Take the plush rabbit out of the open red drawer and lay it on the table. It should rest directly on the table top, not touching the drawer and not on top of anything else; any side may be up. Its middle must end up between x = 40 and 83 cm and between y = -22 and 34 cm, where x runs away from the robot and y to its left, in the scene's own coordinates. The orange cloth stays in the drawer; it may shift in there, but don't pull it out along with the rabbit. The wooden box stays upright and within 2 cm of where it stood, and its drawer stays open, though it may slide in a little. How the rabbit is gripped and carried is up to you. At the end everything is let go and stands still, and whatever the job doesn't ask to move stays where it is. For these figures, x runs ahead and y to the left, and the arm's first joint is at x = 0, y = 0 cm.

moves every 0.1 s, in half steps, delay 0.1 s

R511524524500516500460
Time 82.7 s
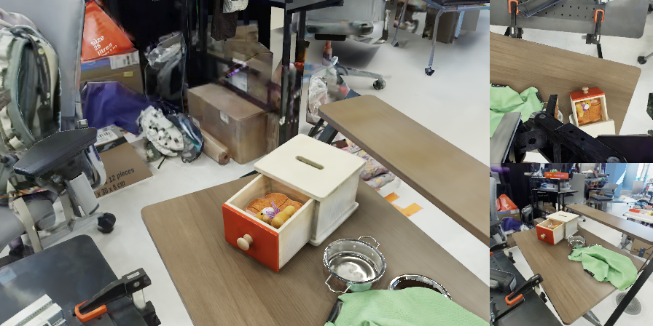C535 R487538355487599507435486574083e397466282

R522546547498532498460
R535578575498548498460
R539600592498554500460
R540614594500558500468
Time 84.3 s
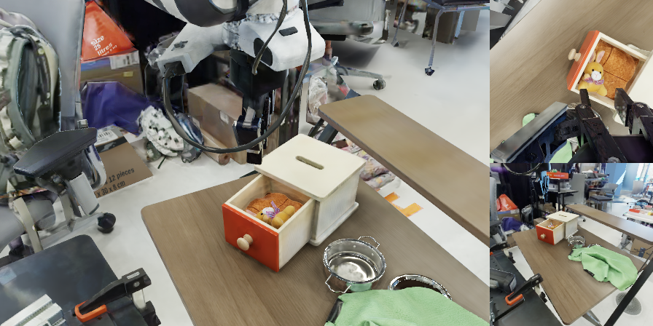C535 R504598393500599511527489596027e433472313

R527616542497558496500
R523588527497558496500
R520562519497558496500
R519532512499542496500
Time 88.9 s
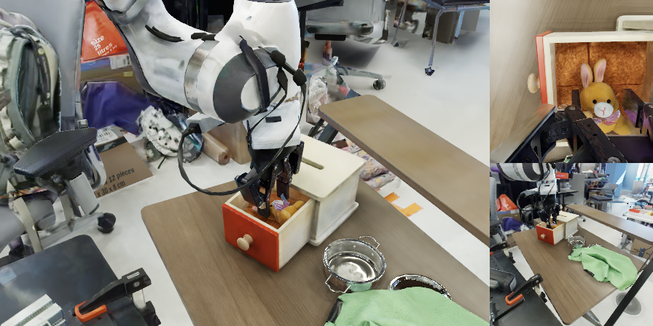C535 R511630404506600507565491575043e448490334

R497516496
R500516498
R500512500
R500508500
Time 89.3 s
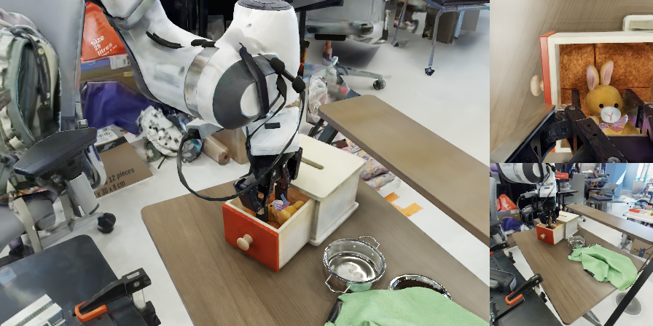C535 R511632403505600506565492575043e449491334

R502504502
hold
hold
R502500502504498497460
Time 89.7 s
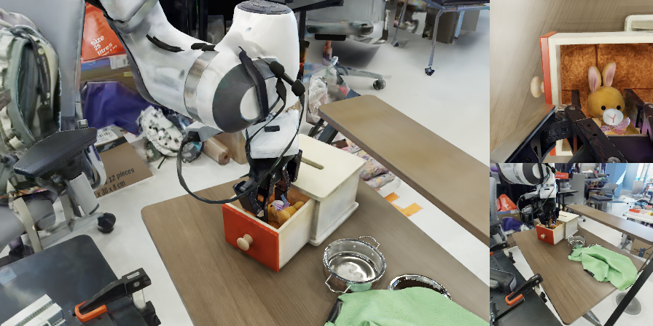C535 R511633403506600506565492575043e449491335

R500500500502498498460
R498502498502500498460
R497500496500500500470
R497500496500500500473
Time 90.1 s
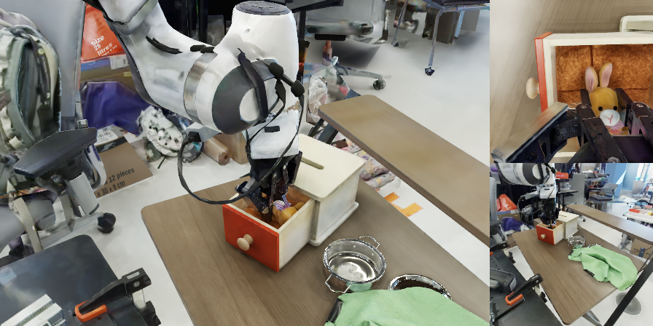C535 R511633404507599507565490575027e449491335

R497500496500500500473
R497500496500500500473
R497498496
R499498496
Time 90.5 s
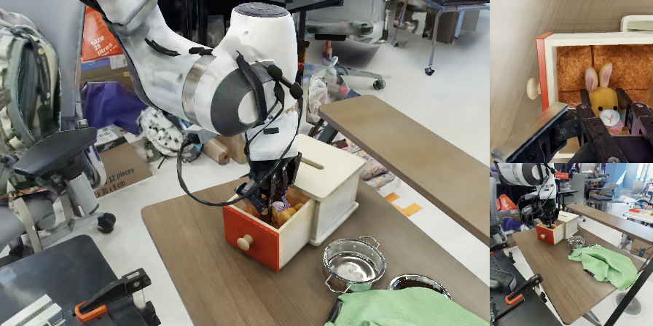C535 R511634404507599508565490575027e449491335

R498498498
R498498498
R498498498
R498498498
R498496498
R498498498
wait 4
R494474499
R490448501
R476412479
R463384455
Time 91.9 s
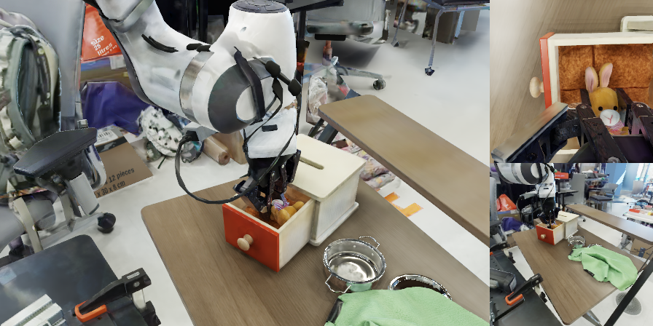C535 R511631403507599508565489575027e447489333

R448392415
R439410381
R433462358
R436506351
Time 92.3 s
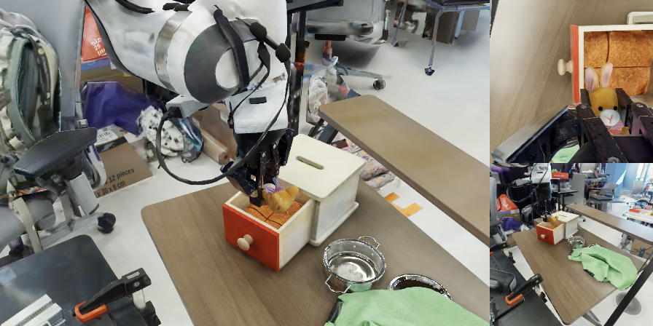C535 R505617393507599507566490575027e439479324

R448558368
R460594388
R474622420
R485642446
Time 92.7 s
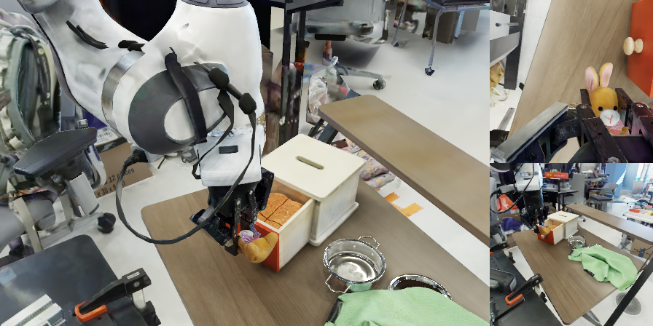C535 R497625372506600507566491575027e437475318

R499636476
R506626497
R513598512
R517572522
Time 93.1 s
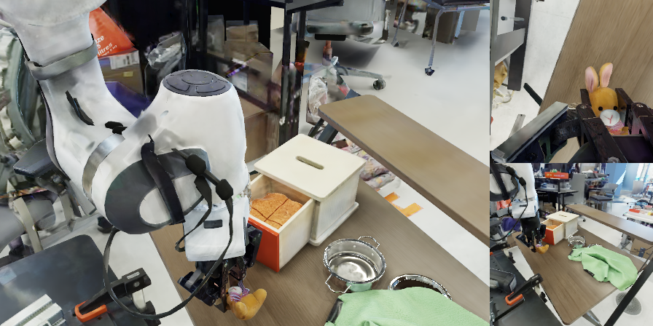C535 R493642364507600506566491575027e445481324

R521544529
R520526531
R518514531
R517510528
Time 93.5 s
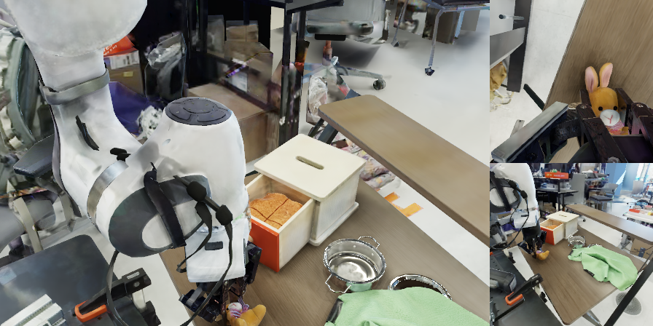C535 R494648364507600506566491575027e449486328

R513510524
R510510513
R505508507
R500504502
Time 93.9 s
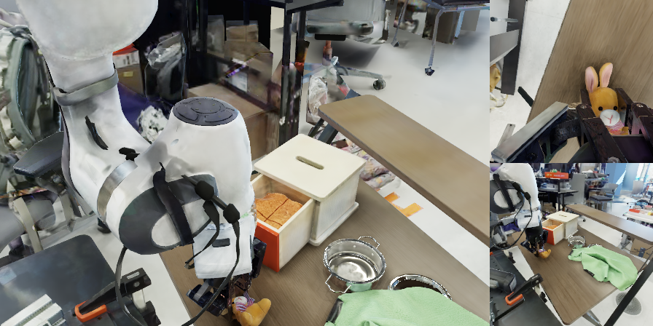C535 R496649367507599508565490575027e451488328

hold
R496498498
R498496498
R498496498
R498496498
R498496498
R498496498
R498496498
R498496498
R498496498
R498496498
R498496498
R498496498
R498496498
R496498498
R496498498
R496498498
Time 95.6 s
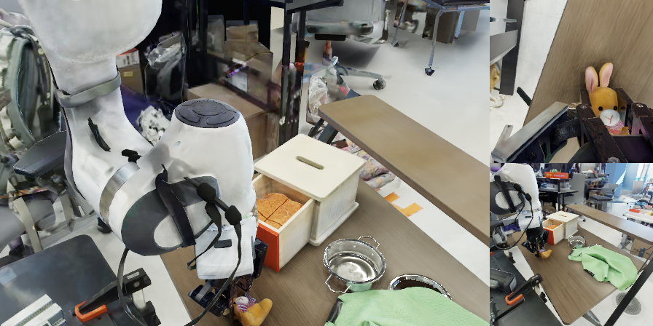C535 R496649367507599508565490575027e451488328

hold
hold
hold
hold
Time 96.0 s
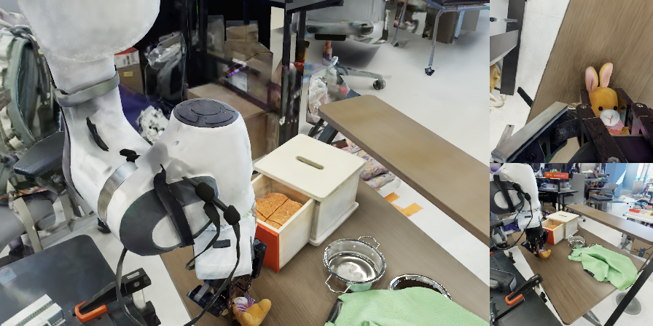C535 R496649367507599508565490575027e451488328

hold
R500502500500500500527
R500504500500500500527
R500502500500500500527
R500500500500500500519
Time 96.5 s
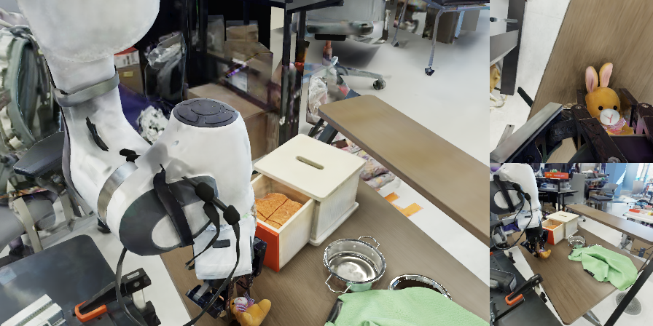C535 R496649367507599508565490575039e451488328

R500470500500500500510
R500442500
R500402500
R498372498
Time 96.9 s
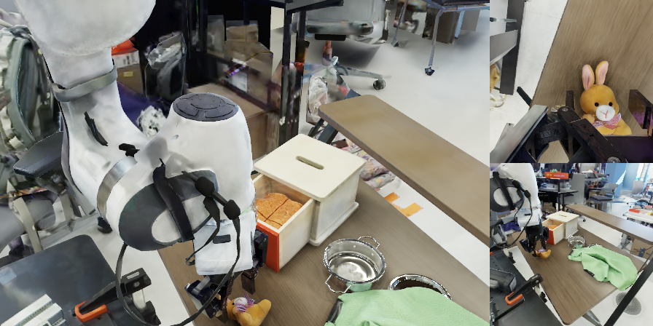C535 R496646368507599508565489575054e449485326

R497366496
R493372493
R489412491
R489452489
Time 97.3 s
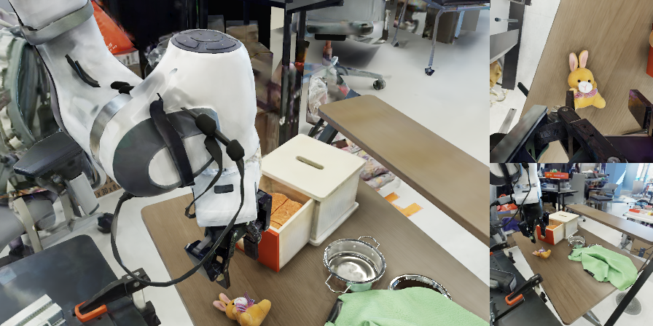C535 R497628368507599508565489575054e439476318

R493484489
R497502492
R501506494
R502506498
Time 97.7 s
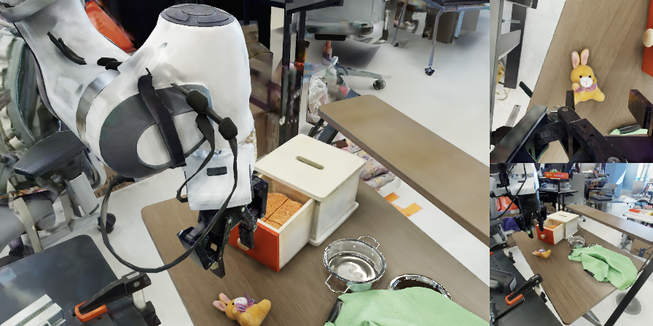C535 R495624367507599508565489575054e434473314

R504504499
R504504501
R504504502
R504504502
R504502502
R504502502
R504502502
R506502503
R506500503
R504500502
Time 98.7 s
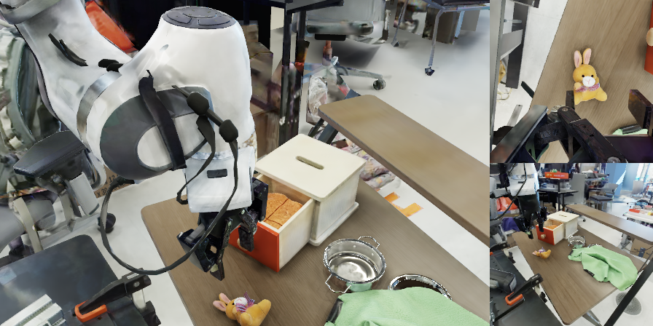C535 R495624367507599508565490575054e434473314

hold
hold
hold
hold
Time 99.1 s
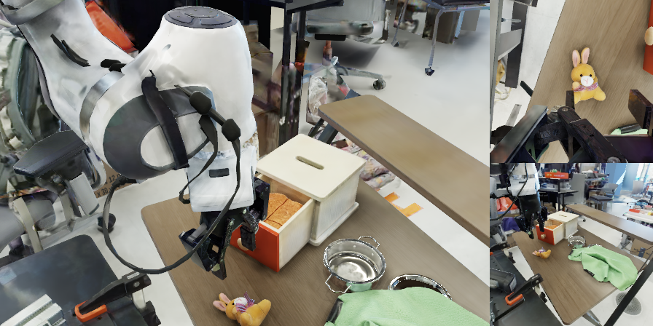C535 R496624367507599508565490575054e435473315

hold
hold
hold
hold
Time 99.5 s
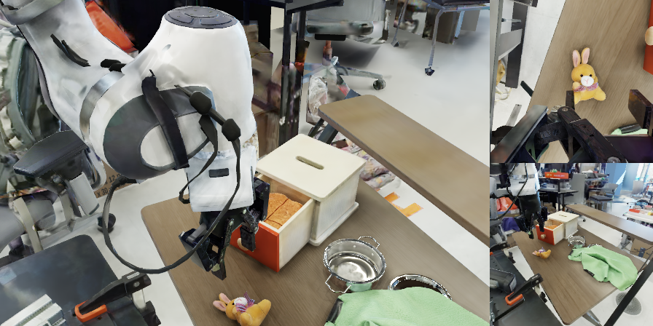C535 R496624367507599508565490575054e435473315

hold
hold
hold
hold
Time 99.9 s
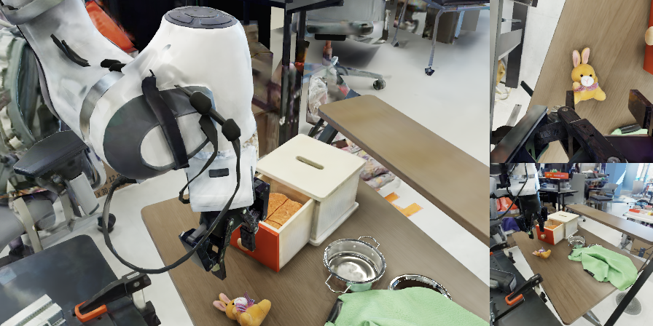C535 R496624367507599508565490575054e435473315

hold
hold
hold
hold
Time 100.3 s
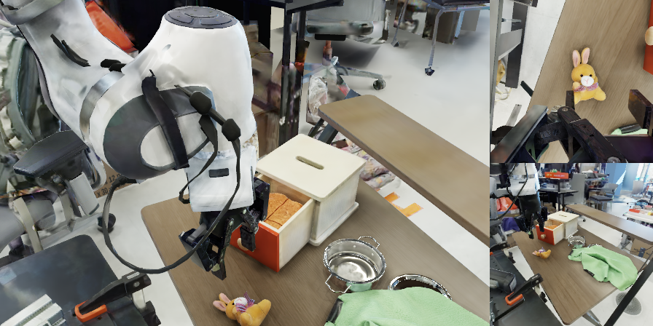C535 R496624367507599508565490575054e435473315

done
